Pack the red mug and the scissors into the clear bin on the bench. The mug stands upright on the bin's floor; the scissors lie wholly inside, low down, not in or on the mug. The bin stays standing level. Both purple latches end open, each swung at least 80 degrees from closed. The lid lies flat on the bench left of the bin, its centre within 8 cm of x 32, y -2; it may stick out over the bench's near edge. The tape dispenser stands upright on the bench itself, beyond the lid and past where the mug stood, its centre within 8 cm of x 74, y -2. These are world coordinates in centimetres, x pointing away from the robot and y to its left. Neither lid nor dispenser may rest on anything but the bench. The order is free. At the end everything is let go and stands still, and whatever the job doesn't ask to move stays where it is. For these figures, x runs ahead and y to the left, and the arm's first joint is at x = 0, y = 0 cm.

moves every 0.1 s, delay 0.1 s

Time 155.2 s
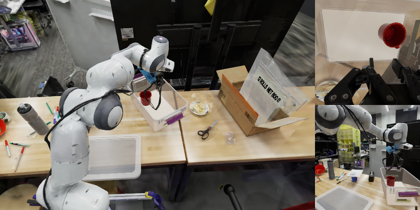C548 R503687454494599514445484582043e448607340

R593512450495494493500
R592512452495494493500
R592512453495494493500
R594512455495494493500
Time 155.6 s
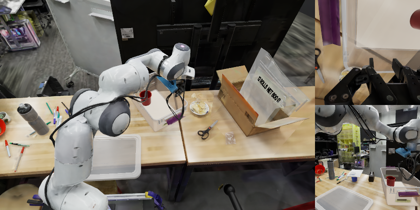C548 R531689437498599512441489580043e456608337

R596511458495494493500
R598511459495494493500
R594524462495494493500
R589536464495495494500
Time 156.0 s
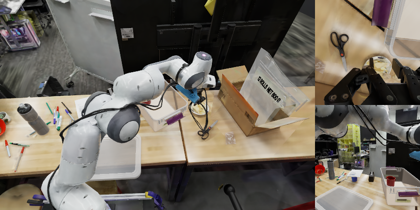C548 R558692421503599511437494577043e465612336

R573557473496496496500
R561572482497497497500
R548577493498498497500
R539576499
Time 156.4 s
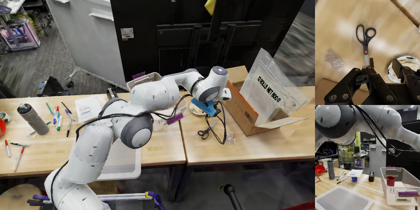C548 R577706409506600506434499575043e475621337

R531560504
R526546505
R520526507502499499500
R515512508503499499500
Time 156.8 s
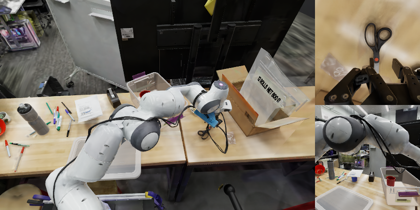C548 R584724406507600504434501575043e481631339

R512505509503499499500
R510502509
R509503508
R509505507
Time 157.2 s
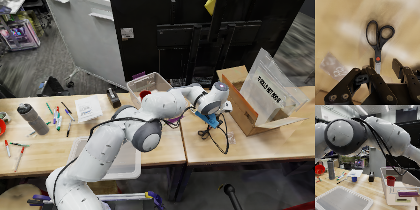C548 R585725407507600505434501575043e482633339

R509505505
R508504504
R505502503
R502500503
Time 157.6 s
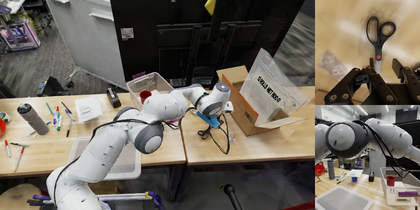C548 R587727408507599507434500575043e483635339

R500499502
R499498500
R498499499
R498499498
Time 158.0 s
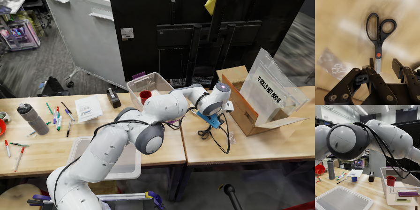C548 R587727409508599507433500574043e484636339

R498500498
R498500498
R498500498
R498500498
R498500498
R499510499
R500520500
R501532501
R504541504
R505538505
R506532506
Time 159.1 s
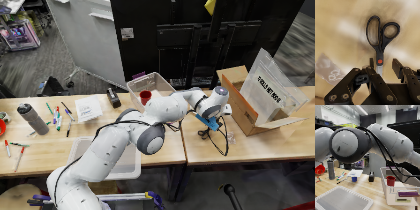C548 R587735408507600506433500574043e485639340

R507522506
R508514507
R507507507
R507503506
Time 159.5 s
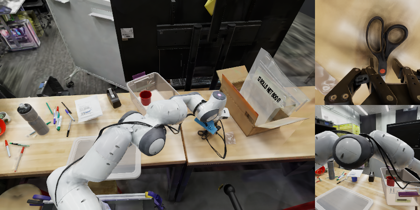C548 R587742408507600505433501574043e486643341

R506501506502500500460
R506501506502501500460
R505501505502501500461
R504502504502501500472
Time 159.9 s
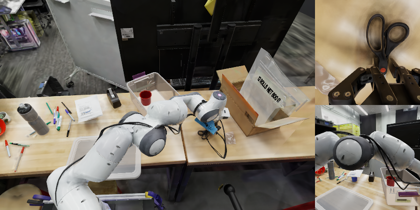C548 R588742409507600506433501574024e486644341

R503502504501500500481
R502502503501500500482
R501502502500500500482
R500502501
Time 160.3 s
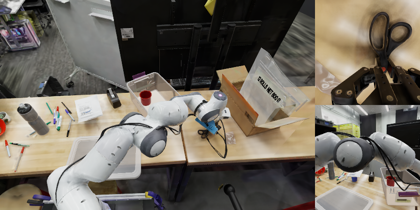C548 R589742410508599507433500574019e487646341

R499502500
R498502499
R498502498
R497495498
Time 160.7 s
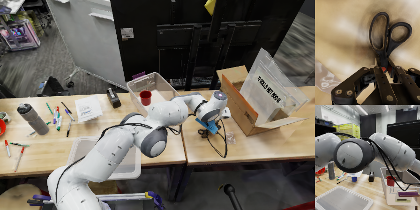C548 R589742410508599507433500574019e487646341

R497489497
R496476496
R495464496
R494458495
R493456493
R493466492
R493477491
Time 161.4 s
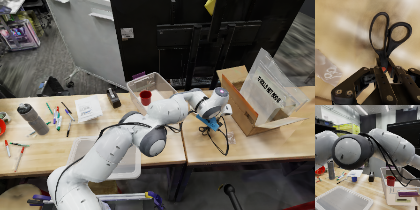C548 R589734411508599509433499574019e487643340

R494486489
R494490489
R494490489
R494490490
R494490490
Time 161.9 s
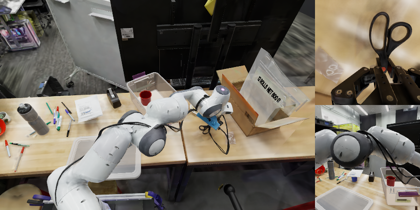C548 R589732411508599509433499574019e486641340

R494493491
R495497493
R496501496
R498503498
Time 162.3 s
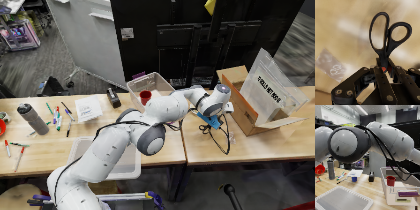C548 R588729409507599507433499574019e485638339

R500504500
R502502501
R503501502
R504500502
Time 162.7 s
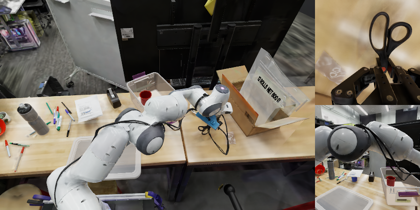C548 R587730408507600506433500574019e484637339

R504500502
R503500503
R503500503
R503500503
R503500503
R499488505501498499490
R495477507501497499490
R487454510501493500490
R480435512500490500490
R472420512499487502490
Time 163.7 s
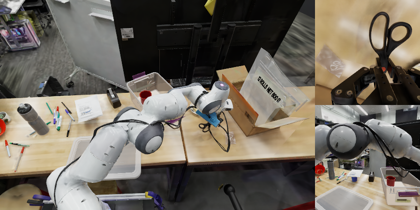C548 R587723411509599508431501573019e483634339

R466412511499485503490
R455419516499480503490
R446428521499476503490
R432454529499470503490
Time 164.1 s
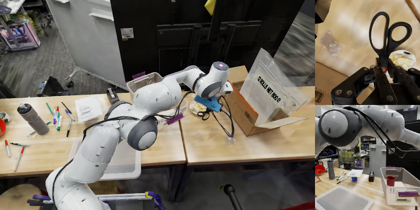C548 R579697417509599509422502563018e477625338

R422476535498466503490
R416494537498464503490
R413504536497463503490
R413505535498462502490
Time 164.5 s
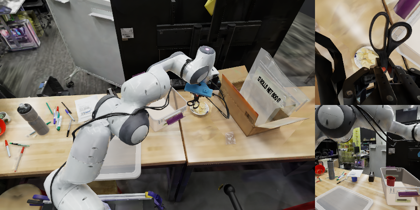C548 R558687431505599511407501536018e469617338

R415504535499462502490
R417502535499462501490
R419501536500463501490
R425503534500469500490
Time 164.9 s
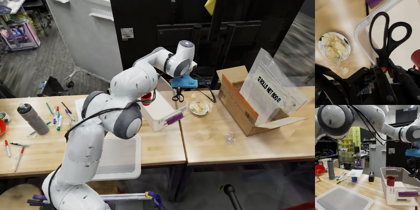C548 R532689444500599510400500501018e462614340

R430506532500475500490
R448527521500484500490
R465546513500490500490
R483566504500494500490
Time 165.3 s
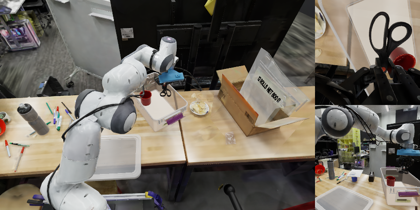C548 R512692455498600510402500479018e457614343

R495577499500496501490
R500582498501497501490
R500583499501497501490
R499578499501497501490
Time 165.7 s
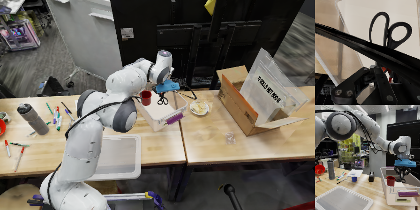C548 R509713456498600509403500478018e458618346

R499573500502497501490
R498557501502497501490
R498544502502497501490
R498529503502497502490
